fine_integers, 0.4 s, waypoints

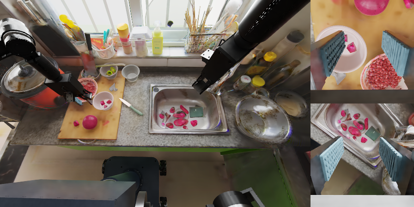R 424 -367 577, 23 -5 -97, 63 -76 19, 48. L 469 160 333, 0 0 -100, -11 99 0, 48. Base. Camera 187 -213 920, 43 2 -90, 2 -100 -1
42398,-36684,57686,28158,10396,3082,4819,46866,16002,33302,-1652,31368,24,4795,0,0,0

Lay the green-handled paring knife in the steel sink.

51024,-27505,47562,28018,11306,1755,5106,46866,16006,33302,-1630,31369,30,5072,0,0,0
